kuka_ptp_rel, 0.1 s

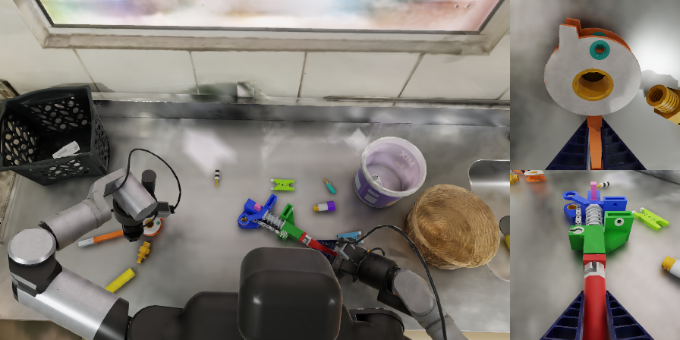R joints 23 -61 5 -127 72 -34 17, 273 -161 28, 45 78 -43, 86 -50 -1, 24. L joints -78 88 -88 -110 83 75 117, 305 399 15, -7 21 -98, -95 -31 0, 14. Camera 7 32 1181, 40 0 -92, 3 -100 1

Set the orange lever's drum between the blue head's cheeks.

R: GRIP(0.0)
L: PTP_REL {A1 -0.91, A2 0.60, A3 0.58, A4 -0.87, A5 0.86, A6 1.17, A7 -0.32}
L: GRIP(0.0)
